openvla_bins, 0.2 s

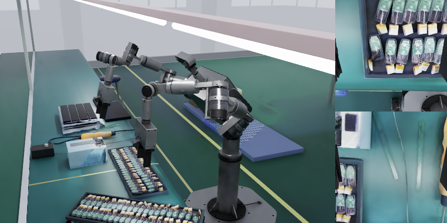R -355 12 1775, -25 95 21, -41 -30 86, 72. L -99 199 1385, -8 94 32, -38 -32 87, 72. Base. Camera 820, 0 -94 -34

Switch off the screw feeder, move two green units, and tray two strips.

128 128 128 128 128 128 254 128 128 128 128 128 128 254 136 130 128
